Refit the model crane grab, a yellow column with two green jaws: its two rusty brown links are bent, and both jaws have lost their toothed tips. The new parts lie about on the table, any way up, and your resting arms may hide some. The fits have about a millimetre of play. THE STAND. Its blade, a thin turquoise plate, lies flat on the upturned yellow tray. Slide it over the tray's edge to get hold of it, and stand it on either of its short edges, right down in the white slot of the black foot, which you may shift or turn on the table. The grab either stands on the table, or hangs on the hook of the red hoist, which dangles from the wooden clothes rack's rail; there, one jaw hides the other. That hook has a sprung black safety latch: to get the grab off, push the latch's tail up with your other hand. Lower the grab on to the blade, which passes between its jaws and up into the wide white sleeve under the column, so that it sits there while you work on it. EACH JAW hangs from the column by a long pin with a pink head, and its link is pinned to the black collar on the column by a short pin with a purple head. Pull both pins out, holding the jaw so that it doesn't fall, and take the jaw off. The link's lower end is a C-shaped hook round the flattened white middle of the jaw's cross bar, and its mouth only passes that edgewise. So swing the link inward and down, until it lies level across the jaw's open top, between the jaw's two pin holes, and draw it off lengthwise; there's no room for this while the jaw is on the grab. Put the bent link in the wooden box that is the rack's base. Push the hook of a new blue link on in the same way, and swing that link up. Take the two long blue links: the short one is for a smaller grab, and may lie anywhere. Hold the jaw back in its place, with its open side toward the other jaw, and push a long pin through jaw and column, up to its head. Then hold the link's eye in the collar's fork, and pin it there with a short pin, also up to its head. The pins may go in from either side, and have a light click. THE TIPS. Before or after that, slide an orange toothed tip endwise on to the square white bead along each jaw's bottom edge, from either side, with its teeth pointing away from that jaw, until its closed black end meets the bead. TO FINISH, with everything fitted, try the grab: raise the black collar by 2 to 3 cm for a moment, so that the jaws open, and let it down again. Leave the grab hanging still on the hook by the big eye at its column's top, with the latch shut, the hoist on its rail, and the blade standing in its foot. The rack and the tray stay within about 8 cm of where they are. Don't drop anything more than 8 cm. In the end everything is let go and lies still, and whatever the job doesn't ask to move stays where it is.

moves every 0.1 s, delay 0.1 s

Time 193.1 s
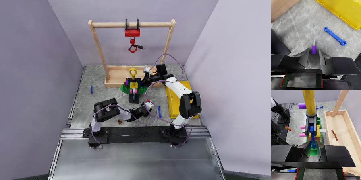C559 R511688382406533505506503600020 L531738348563549560568501427042

R502497500502499494500
R502497501502499494500
R502497500502499495500
R502496501502499495500
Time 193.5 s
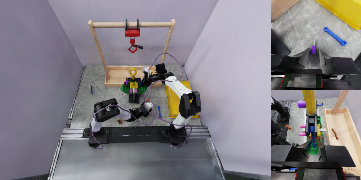C559 R511688382408538505506503600020 L531738348563549560568501427042

R502496500502499496500
R501495501502499498500
R501495500
R501495500
